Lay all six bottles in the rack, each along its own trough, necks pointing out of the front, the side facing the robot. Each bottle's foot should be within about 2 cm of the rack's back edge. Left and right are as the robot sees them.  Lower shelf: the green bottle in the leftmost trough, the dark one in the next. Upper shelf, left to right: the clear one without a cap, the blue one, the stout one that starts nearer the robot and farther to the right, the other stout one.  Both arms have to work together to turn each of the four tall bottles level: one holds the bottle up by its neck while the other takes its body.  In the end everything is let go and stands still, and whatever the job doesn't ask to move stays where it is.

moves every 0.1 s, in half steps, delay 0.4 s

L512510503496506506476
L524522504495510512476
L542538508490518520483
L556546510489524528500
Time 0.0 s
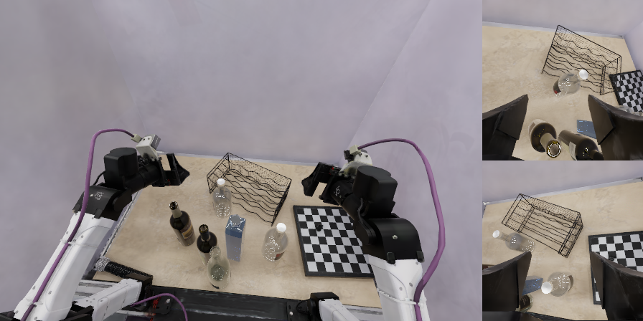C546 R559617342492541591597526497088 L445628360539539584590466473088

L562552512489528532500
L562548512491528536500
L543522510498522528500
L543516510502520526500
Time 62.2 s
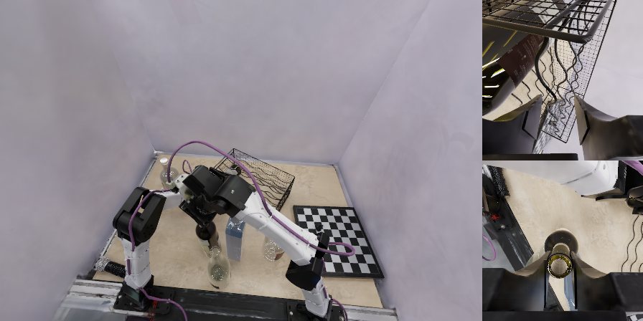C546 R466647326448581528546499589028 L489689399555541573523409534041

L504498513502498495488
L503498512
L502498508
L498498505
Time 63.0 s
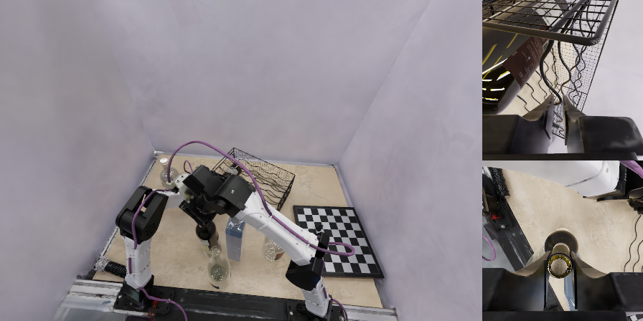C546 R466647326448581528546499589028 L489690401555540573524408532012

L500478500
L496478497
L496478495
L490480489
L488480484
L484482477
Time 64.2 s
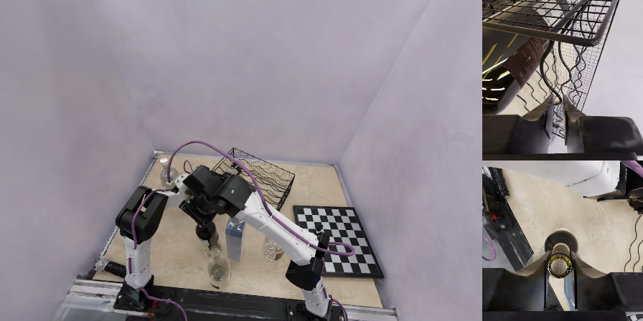C546 R466647326448581528546499589028 L489690400555541573524409533012

L477486467
L477488467
L477490467
L479494470
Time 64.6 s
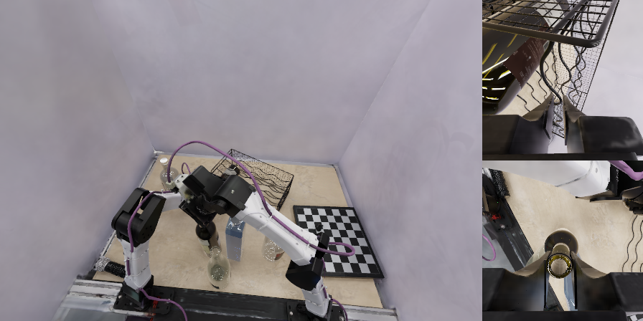C546 R466647326448581528546499589028 L487690398554541574524409533012

L480498472
L483500475
L484502477
L484502477
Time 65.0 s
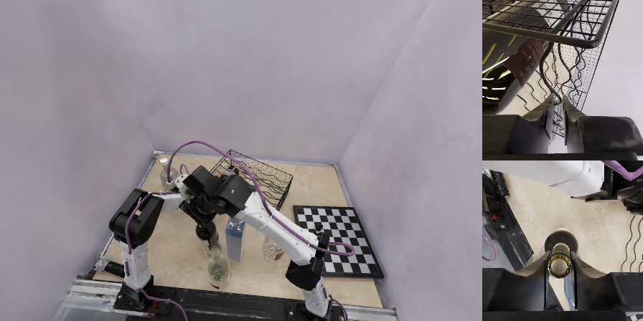C546 R466647326448581528546499589028 L486690396554540574523408533012

L484502477
L484502477
L484502477
L485502478
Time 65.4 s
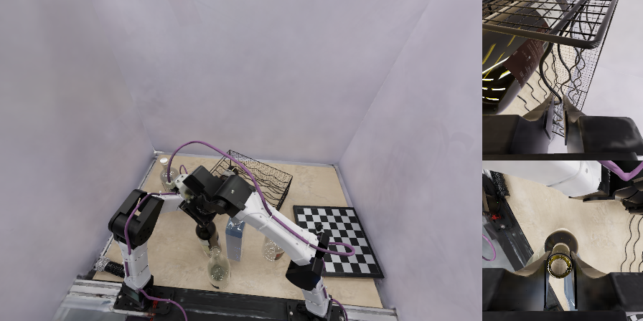C546 R466647326448581528546499589028 L486690396554539574523408532012

L490502485
L496502491
L499502494
L502502495
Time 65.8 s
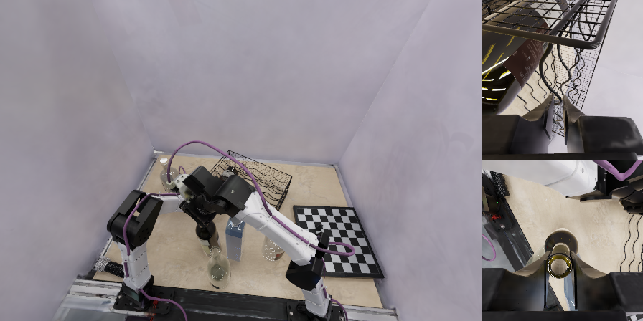C546 R466647326448581528546499589028 L485690394554539574522408532012

L502502495
L503502496
L503502496
L503502496
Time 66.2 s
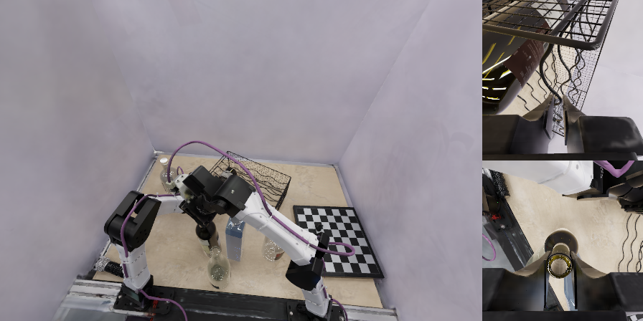C546 R466647326448581528546499589028 L484690393555540574523408532012

L504500498
L504502498
L504502498
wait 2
L503494496
L502486495
L502484490
L500484487
L501484484
L500486482
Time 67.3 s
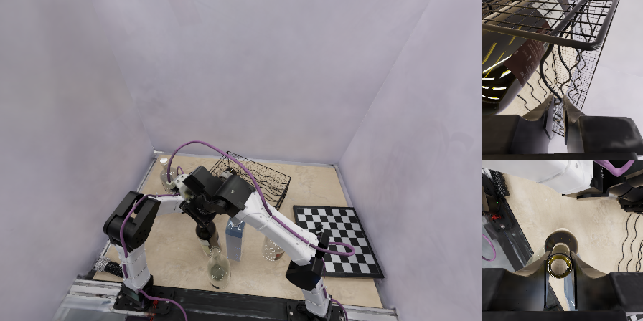C546 R466647326448581528546499589028 L483690393554540574523409533012

L502488486
L503490492
L504494500505500497490
L505498502505500497490
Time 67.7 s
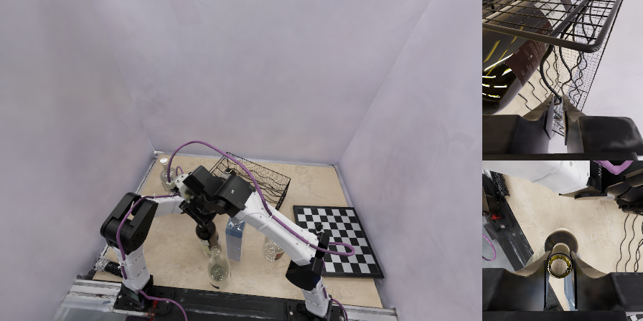C546 R466647326448581528546499589028 L482690391554543572524410536012

L504500505505500497490
L506502504505500497490
L506500504505500497533
L506500504505500497533
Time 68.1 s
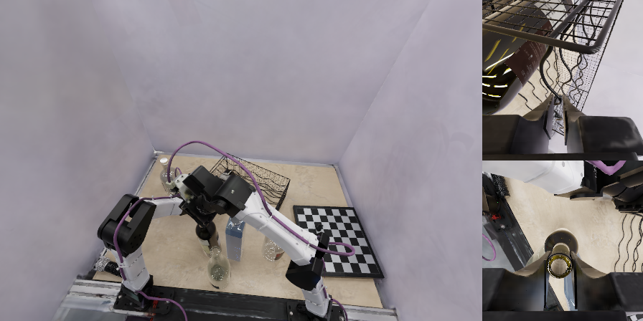C546 R466647326448581528546499589028 L482690389554543572524410536012

L504500505506500499530
L500502509510498502500
L498502510511498504500
L500504509507498505500
L499508507505498506500
L498512505504498507500
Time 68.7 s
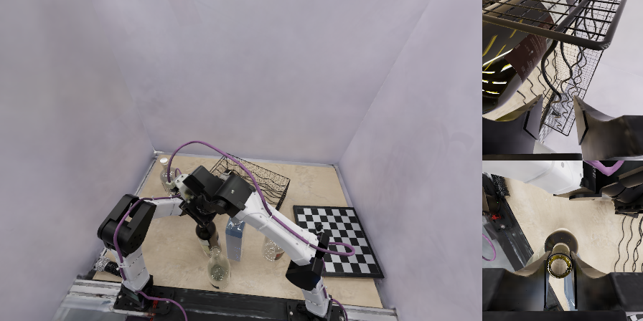C546 R466647326448581528546499589028 L483690388556542571521410537044

L500512504
L494508496
L489502487
L479490475
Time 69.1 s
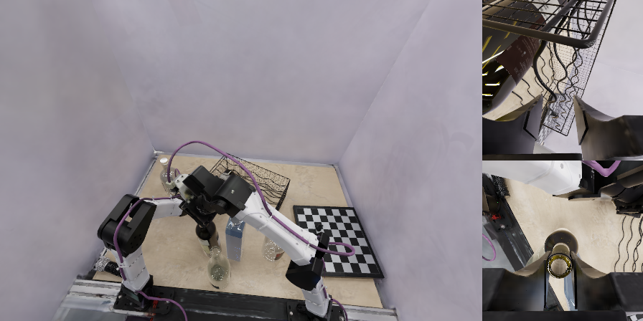C546 R466647326448581528546499589028 L483688389556539573521408534044

L470480461
L462458454
L460442450
L456448450496502497540
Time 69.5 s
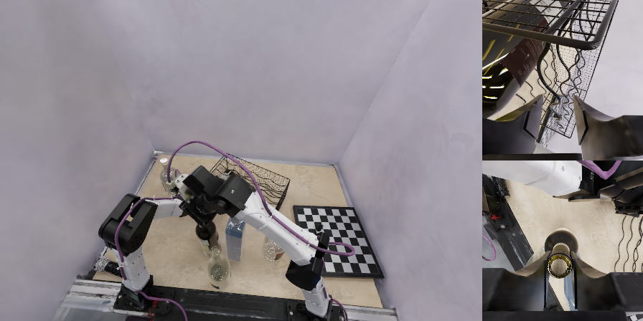C546 R466647326448581528546499589028 L482691389555541573523409534044

L454466447486504498540
L458488441471508501533
L459502431461512501505
L462510423452516501500
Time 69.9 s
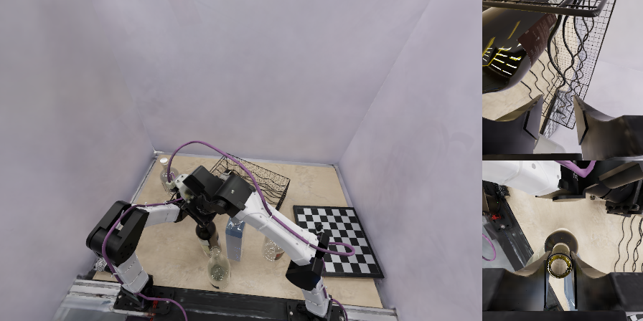C546 R466647326448581528546499589028 L478687382554540574523408533049

L462508418445518500500
L466500417442518499500
L469488417443518497500
L471476414443518497500
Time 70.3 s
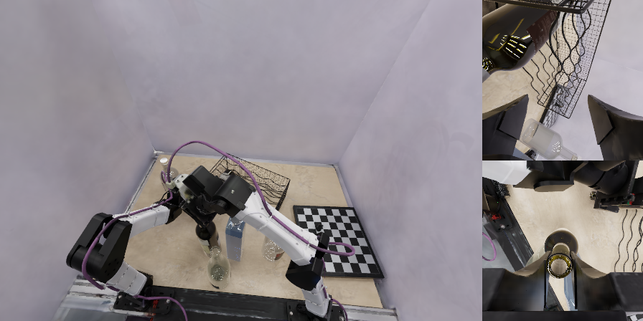C546 R466647326448581528546499589028 L472684376555546570524411539087

L472474407442518495500
L472472402439518494500
L474470397437518493500
L475466394436518491500
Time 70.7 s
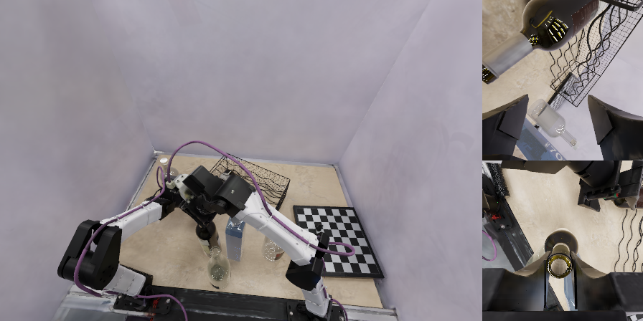C546 R466647326448581528546499589028 L466687367557563553529424559087

L479464392433518490500
L483466393430516490500
L488466393429516490500
L494460396430514490500
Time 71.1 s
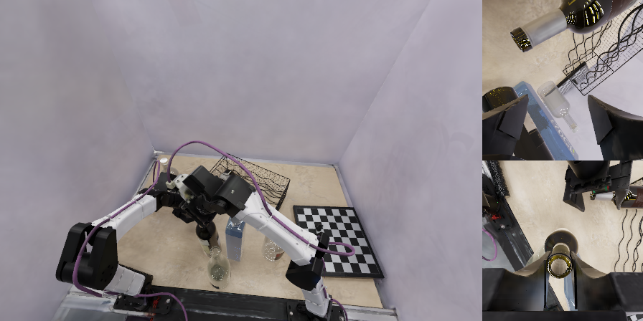C546 R466647326448581528546499589028 L461685357559574533533441573087

L498454405434512488500
L501454424447506488500
L505454433452504488500
L508454443456502488500
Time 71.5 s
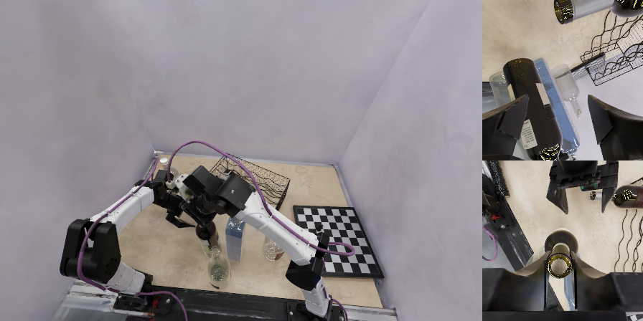C546 R466647326448581528546499589028 L458684347561579508539461583087

L512452452461502488500
L513454458463500489500
L515454462465500488500
L516454463466500490500
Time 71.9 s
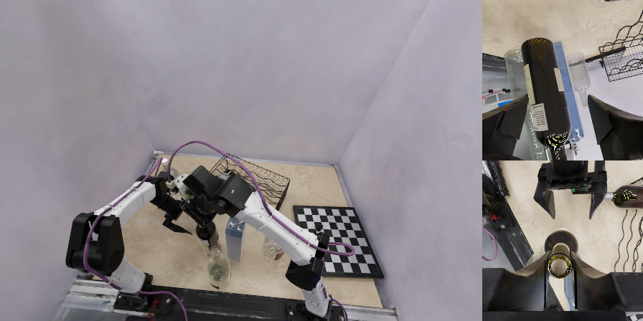C546 R466647326448581528546499589028 L458682338562578490544477587087

L520454464468500489500
L519454466469500491500
L515456471473498491500
L511458477476496492500
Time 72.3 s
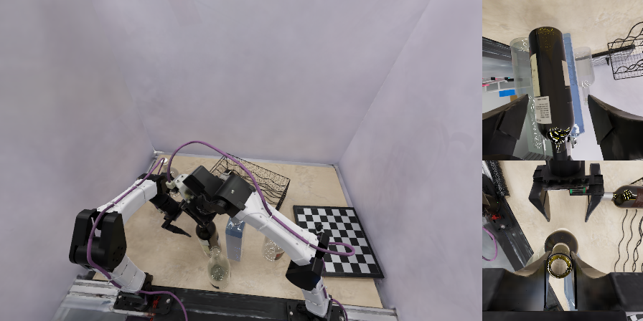C546 R466647326448581528546499589028 L458680335562576481545485588087

L508462480480494492500
L509462482480494492500
L509464482482494491500
L509464482480494492500
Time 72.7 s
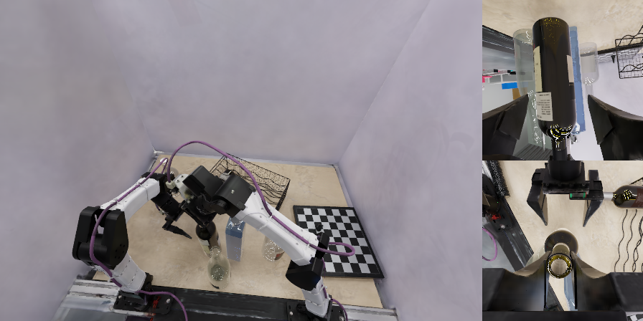C546 R466647326448581528546499589028 L460679333562574475547490588087

L507468483483496493500
L504474485485496496500
L500484487488498499500
L499492489489498501500
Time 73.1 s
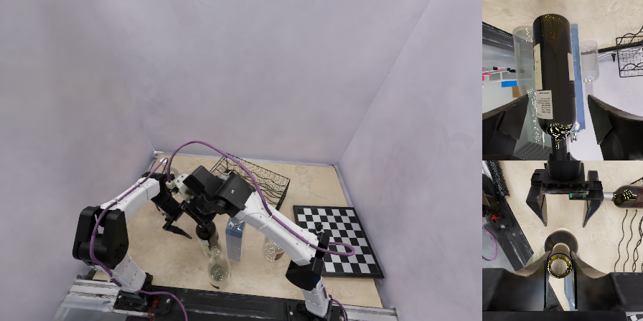C546 R466647326448581528546499589028 L460678332564573474546491588087

L499498494494498501500
hold
hold
L498504501
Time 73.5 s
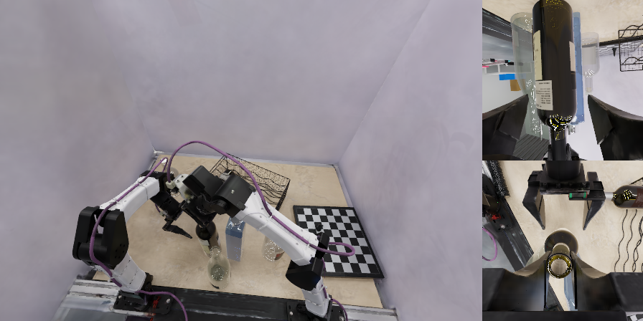C546 R466647326448581528546499589028 L461675331566569471545494589087

L498504501
L498504501
hold
hold
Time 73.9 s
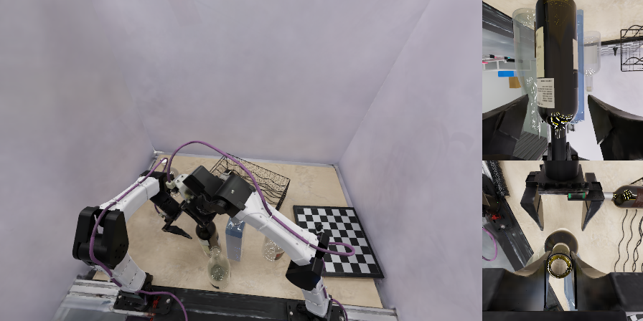C546 R466647326448581528546499589028 L461674330566569470545496589087

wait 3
L522506487
L548506474
L567508463
L573502458500500500500
L564498471
L555500480501494497500
L540502487498492496500
L531500490498494496500
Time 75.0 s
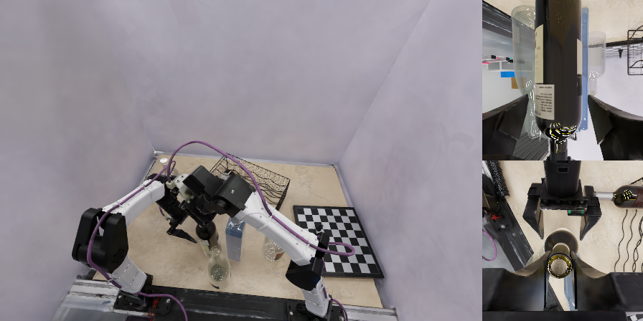C546 R466647326448581528546499589028 L467676326564570468547497588087

L520496495500494496500
L512494497
L501494497
L495494498
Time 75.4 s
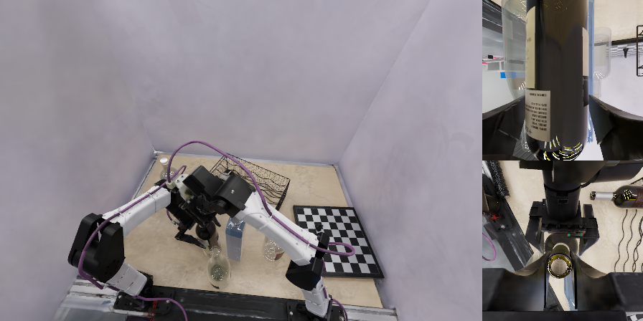C546 R466647326448581528546499589028 L475677322564570468547498588087

L495496498
L497496495
L497496495501502497460
L497496495501502497460
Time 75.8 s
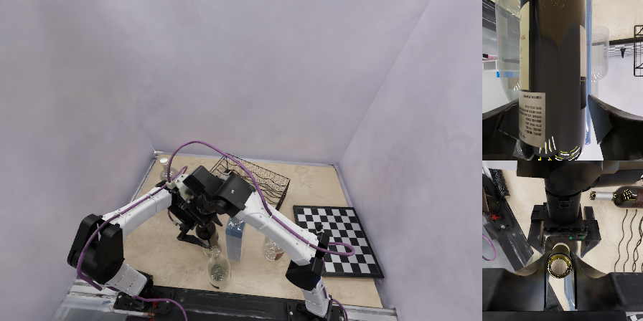C546 R466647326448581528546499589028 L477677323565570469545498589087

L497496495503502496460
R496498500 L498496496505502496460
R496498500 L498496496503502496460
R496498500 L498496496503502496460
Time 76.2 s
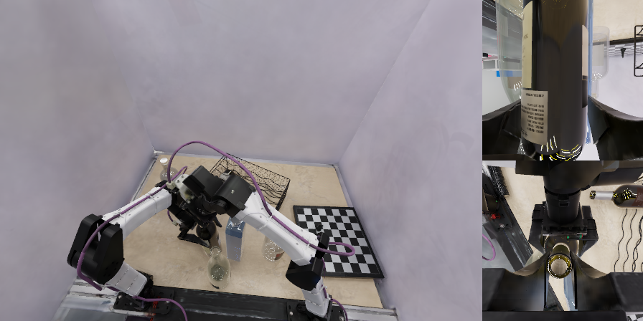C546 R467647326449581528546499589028 L476676323565569469545499589076

R496498502 L498496496
R496498502 L498498496
R496498502
R496498502
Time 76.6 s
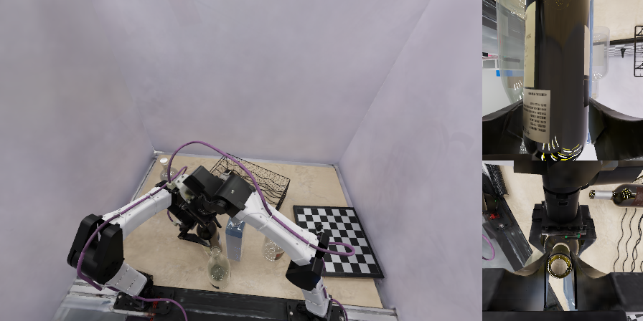C546 R467647326449581528546499589028 L476676322565569469544499590074

R495506503504502505490 L492492502508506503490
R491514500505506506490 L484486503512508505490
R484518499512510512490 L466482508520514517490
R479516499517516516490 L457474512527518523490
R474510502522522518490 L445468520535522530490
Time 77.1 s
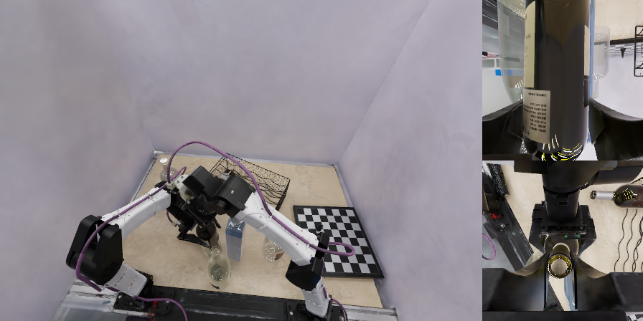C546 R466647326449581527546499589028 L476676322565569469544499590074

R469512500524524517490 L437468522538526533490
R463516498521526516490 L432470520540526536490
R462520496521526516490 L428472522543526537490
R464522495521526516490 L426468523543524539490
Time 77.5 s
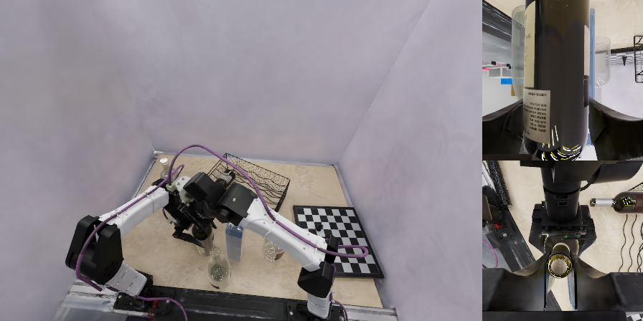C546 R464647325443575534550498587028 L471677323557577470548498588074

R464522495521526516490 L426466525546524540490
R464524495521526516490 L425464530548524543490
R462524496521528516490 L425462532550524542490
R461524497521528516490 L425460534551522544490
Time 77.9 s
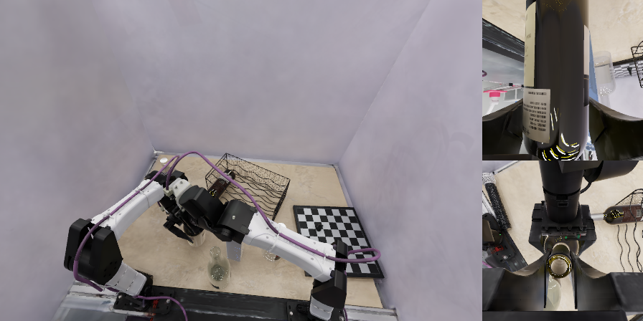C546 R459645325439561550560493580028 L461676326542588478558493581074

R460524500522528518490 L426456536552522543490
R460522500521528521490 L427452538552520543490
R459522502522530523490 L428452544555520544490
R457520499522530523490 L431450549558522545490
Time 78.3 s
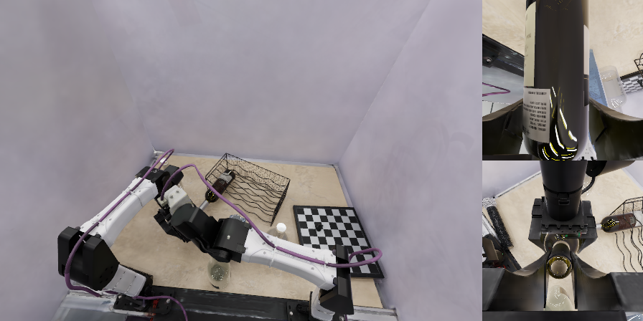C546 R453644322439548563568491573029 L452674329525596490568490572074

R458518501524532522490 L431450554560522544490
R459514502526532521506 L433446559562524545490
R460510504527532523500 L435442563564522544490
R462508505527530523500 L441440562566522544490
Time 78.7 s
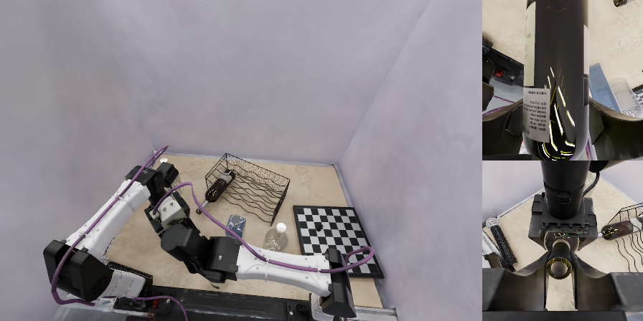C546 R448643318441533573575491565029 L443670329509600503577491564074

R468506507524528522500 L448442559561518539490
R475508508520524519500 L458448552553514532490
R479510508516522514500 L467456547544510527490
R482512509514518511500 L473462544539508525490
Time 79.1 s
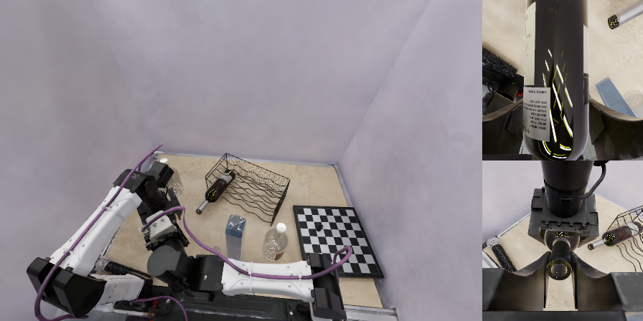C546 R441643315447518583583492555029 L434666332494597522585493552074

R487512511512518510500 L476462543537506522490
R487510511512516507500 L478462542536504520490
R489508510510512506500 L479462539536502518490
R489506510509512505500 L479460539536502518490
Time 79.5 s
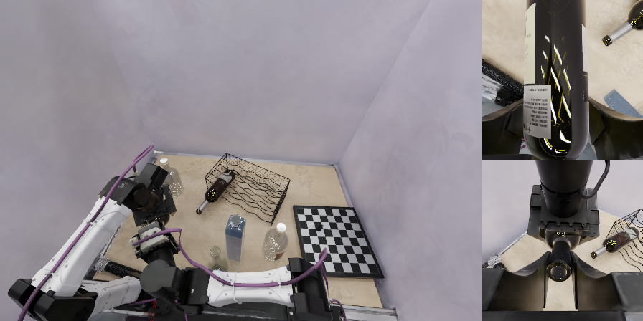C546 R437642314454504589589495546029 L428661334487591540591495542074

R487504511509512505500 L479458539537502517490
R490502512506510504500 L481460538534500515490
R495502512505508502500 L484462535529496513490
R500500513503506501500 L487466533525494510490
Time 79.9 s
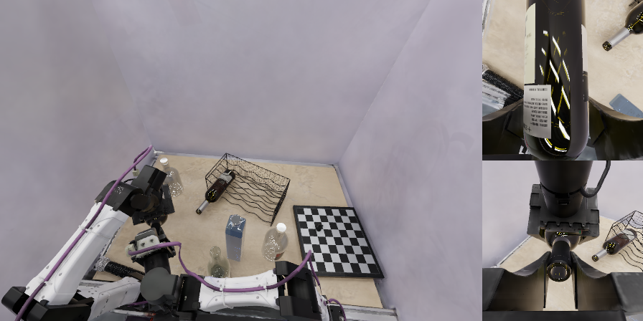C546 R435642313459497591591497541029 L427660335484587547593497536074

R500502513 L490468534523494511490
R500502513 L489470532522492509490
R499502512 L489470532522492509490
R497502512 L486470531522492509490
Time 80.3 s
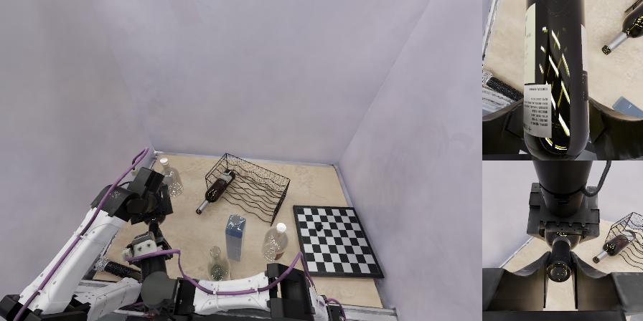C546 R433642313462494592592498538029 L426659336484584552594498533074

R498502510 L486472527520490508490
R497502508 L487476524516490506490
R498504501 L488480517512492503490
R497504499 L490484512508492503490
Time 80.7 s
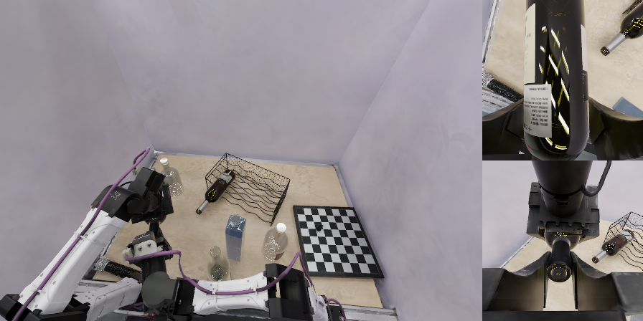C546 R434642313463493593593498537029 L426658337484583553595498532074

R498504496 L490486507507492501490
R497506495 L494490505505494502490
R499508494 L495494504503494501490
R499508494 L497496504
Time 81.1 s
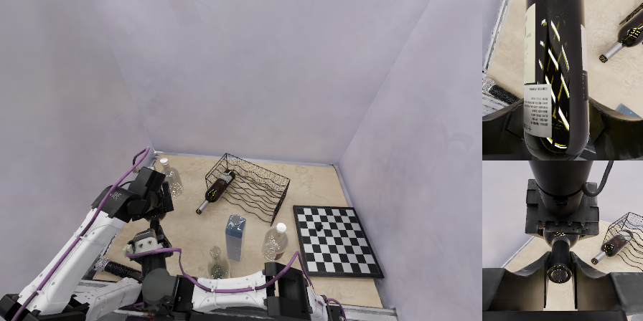C546 R434642315464493593593499536028 L425657339481579558595499532074

R499510494 L497498504
R500510496
R501512497499500494500
R501512497499500494500
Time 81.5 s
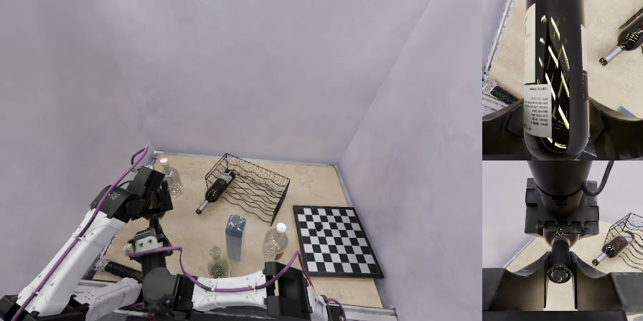C546 R433641316464492593593500536028 L425655340479578559594499534074

R501512497499500494527
R501510497499500494527
R501510497499500494522
R498510496 L506502499
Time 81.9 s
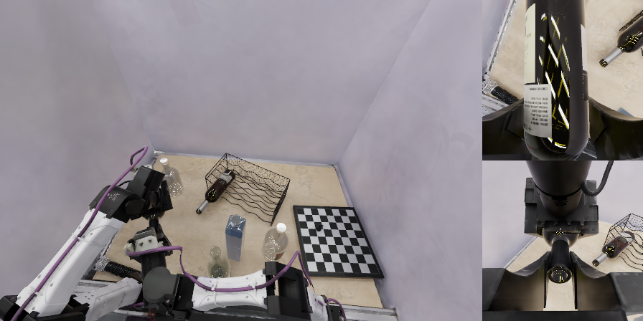C546 R433641316464492593593500536028 L424655340479577560594499535074

R498508496 L505500497
R498506496 L505500497
R498504496 L505500497
R498502496 L505500497
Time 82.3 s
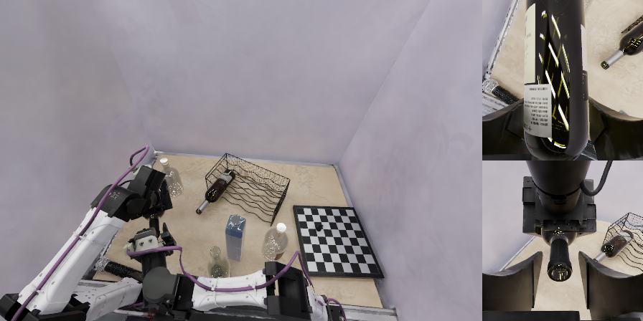C546 R434642316465493593594499535054 L424655340476577559593500537074

L505500497
R502502490 L505500497
R505502482 L505500497
R514504464 L504500498
